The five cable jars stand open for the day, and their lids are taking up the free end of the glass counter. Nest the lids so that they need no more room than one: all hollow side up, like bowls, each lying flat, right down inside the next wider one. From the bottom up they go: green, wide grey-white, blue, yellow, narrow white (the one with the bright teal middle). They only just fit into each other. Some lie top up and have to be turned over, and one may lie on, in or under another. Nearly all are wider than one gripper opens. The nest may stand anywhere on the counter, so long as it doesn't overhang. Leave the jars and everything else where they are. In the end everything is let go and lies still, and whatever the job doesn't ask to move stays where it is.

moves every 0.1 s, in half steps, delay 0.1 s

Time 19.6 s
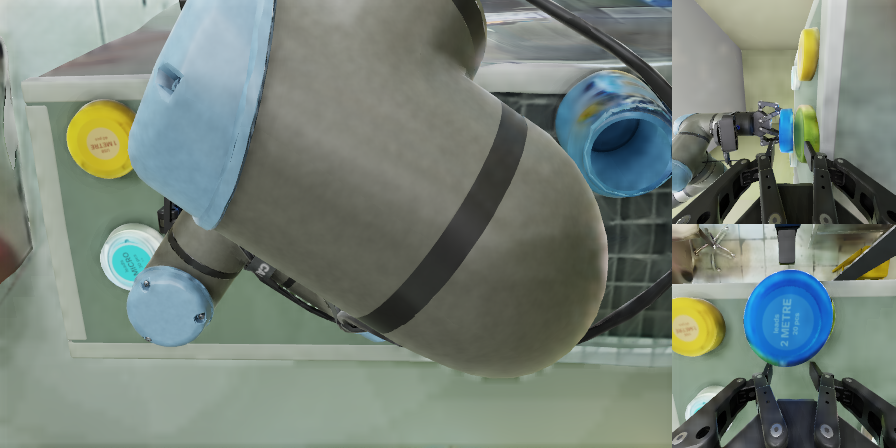C614 R444737159500600500600500504059 L442731195505500400500600501048

R498488499
R498490499
R498490499
R500492500
R498490499
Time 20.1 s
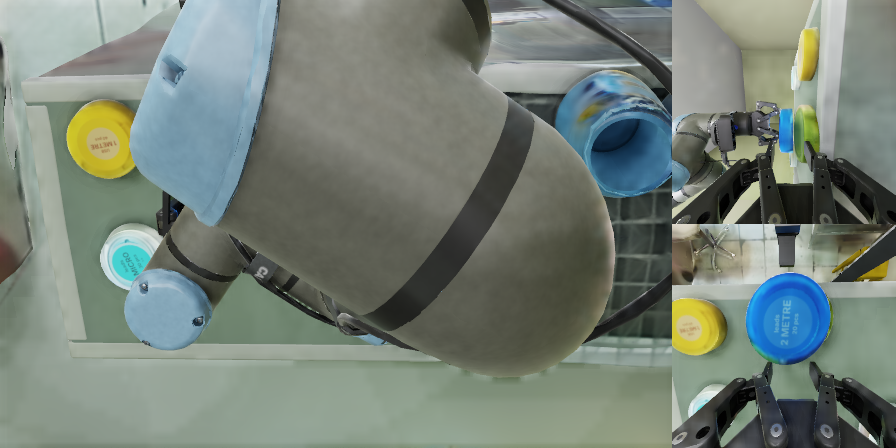C614 R444736159500600500600500504059 L442731195505500400500600501048

R500490500
R498490499
R498490499
R498490499
R498492499
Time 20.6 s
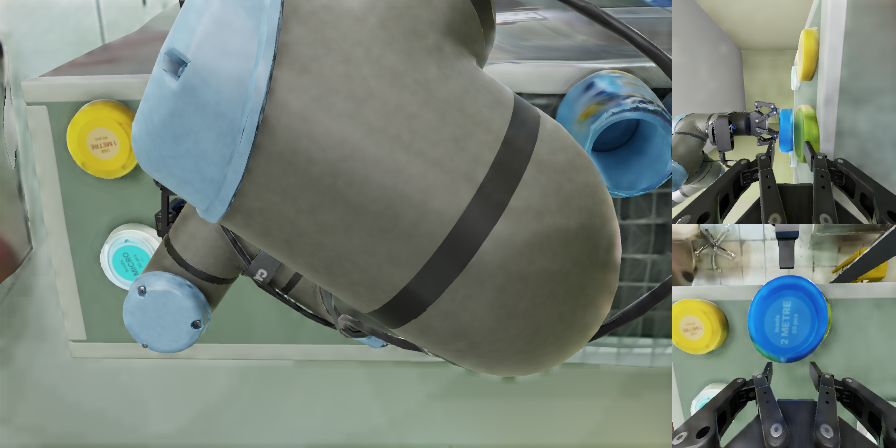C614 R444735159500600500600500504059 L442731195505500400500600501048

R498494499
R498496499
R498496499
hold
hold
hold
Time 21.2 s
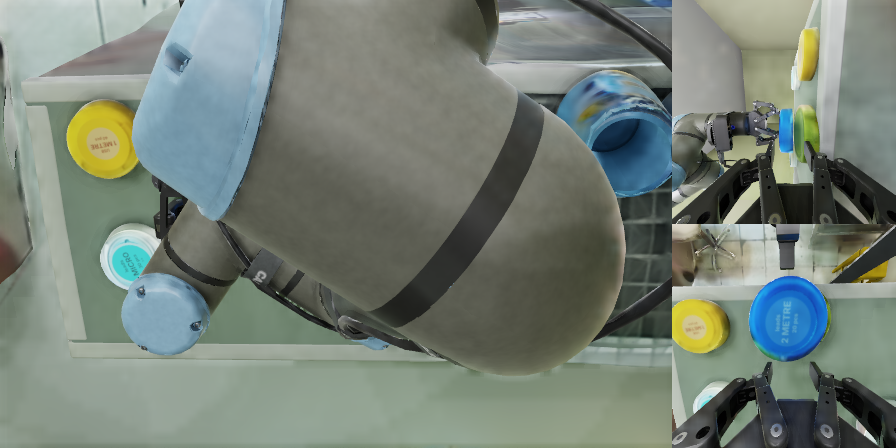C614 R444734159500600500600500504059 L442731195505500400500600501048

hold
R497500512 L501498498
R494500522 L500498496
R494500528 L501496494
R495500524 L501496494
R498500523 L502494496
R501500522 L501496498
R501500521
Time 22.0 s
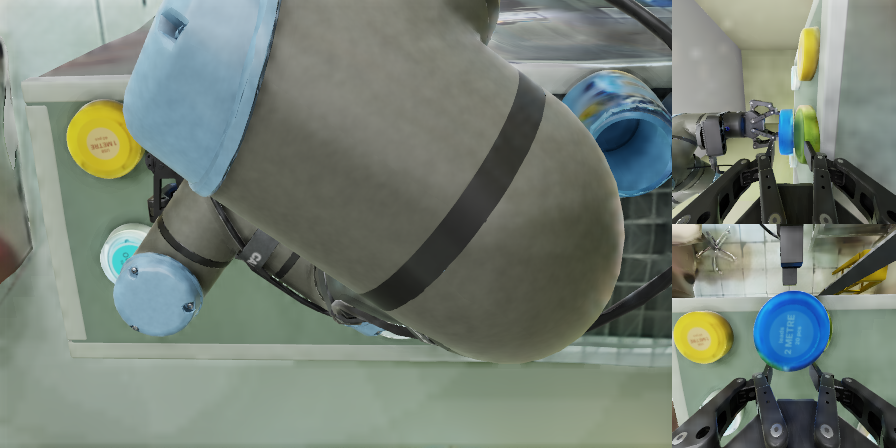C614 R442734164500600500600500504059 L442731194504501400500600501048

R500500518
R499500515 L501496498
R500500513
R501500512
R501500512
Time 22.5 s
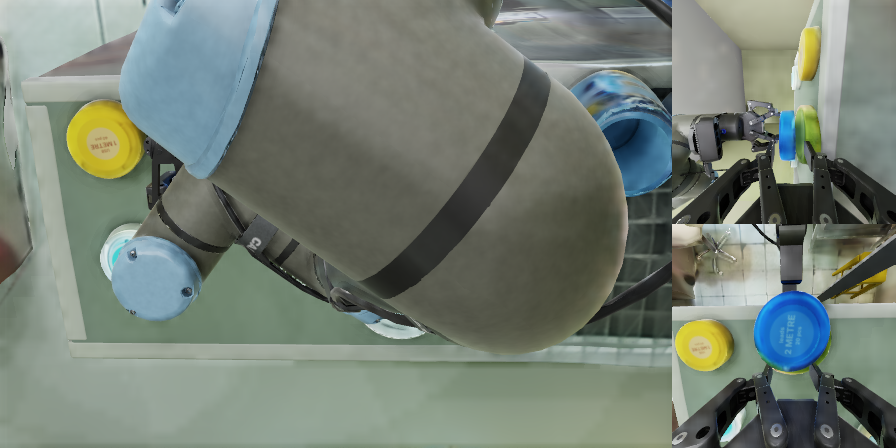C614 R442734168500600500600500504059 L442730194505501400500600501048

R499500511
R499502511
R500502509
R501502507
R501500507
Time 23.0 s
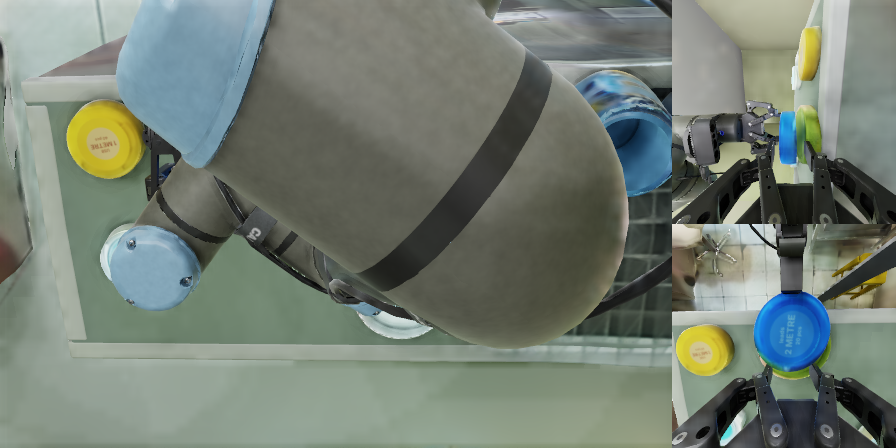C614 R442734170500600500600500504059 L442730194505501400500600501048

R501500507
R501500507
R502500505
R500500504
hold
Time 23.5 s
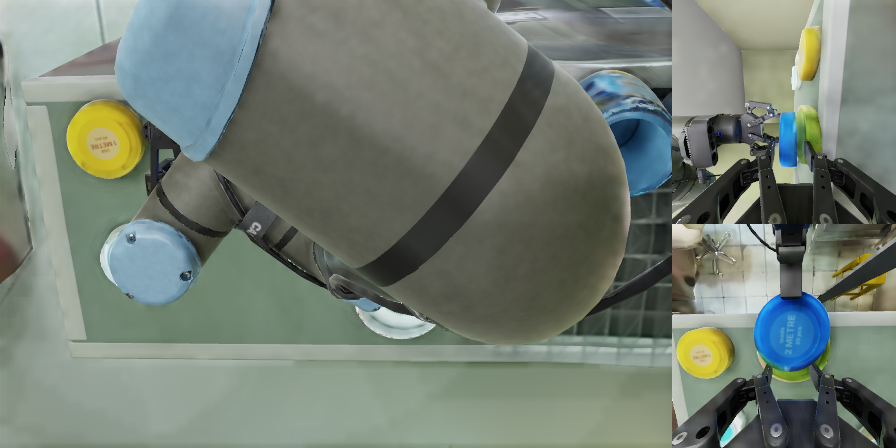C614 R442734172500600500600500504059 L442730194505501400500600501048

hold
R502500496
R503500495
R501500494
R501502494
R501502494
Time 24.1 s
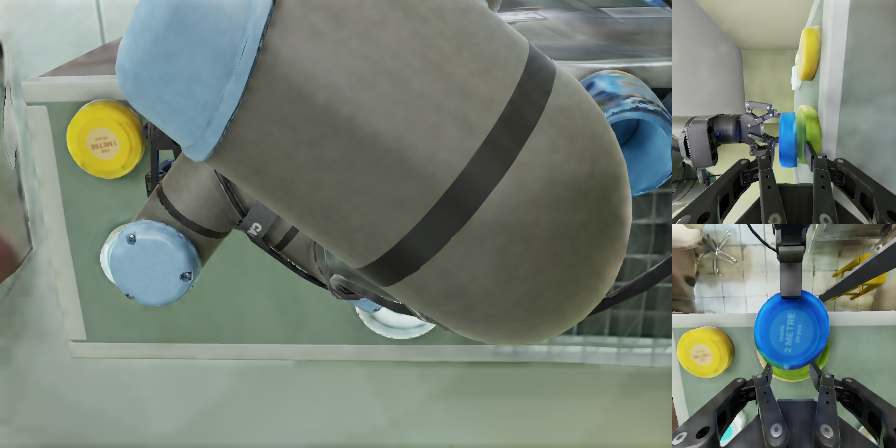C614 R442733171499600500600501504059 L442730194505501400500600501048

R502504496
R501504498
R502504501
hold
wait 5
R502492492500500500485
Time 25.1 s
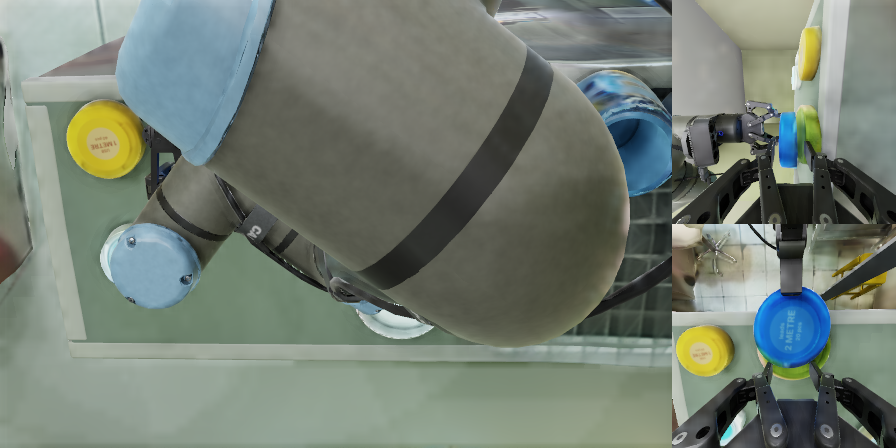C614 R442734171500600500600500504059 L442730194505501400500600501048

R501484483500500500485
R499476473500500500487 L501500498
R498472471
R498472472 L500500496
R499472473
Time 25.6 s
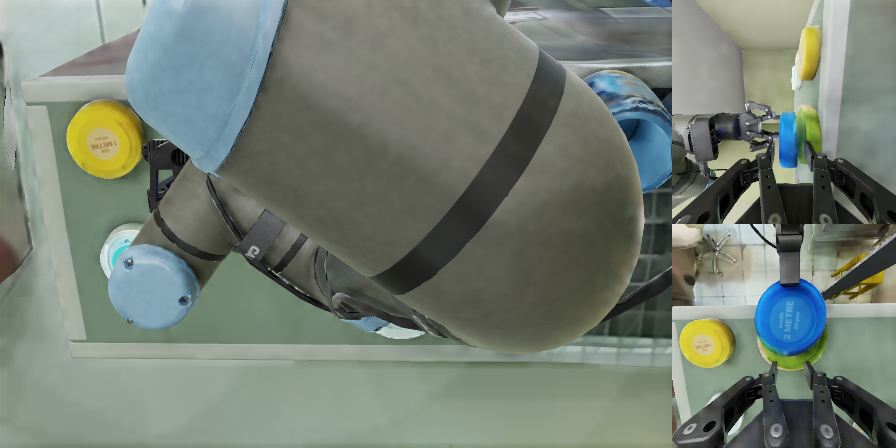C614 R443730166500600501600500504045 L442730194505501400500600501048

R498472475
R500480482 L500500500500500500460
R497488492 L500500500500500500460
R497496496 L500500500500500500460
R497496496 L500500500500500500468
